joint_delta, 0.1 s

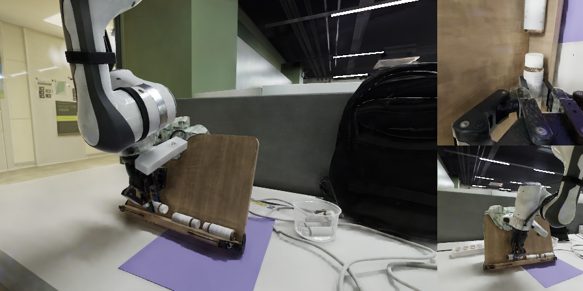R joints -9 24 9 -137 -85 177 -3, 505 82 62, 32 -2 -95, -94 7 -32, 23. Camera 85 -328 298, 88 45 -12, 46 -89 2

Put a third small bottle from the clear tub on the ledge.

R499495501495503495492477
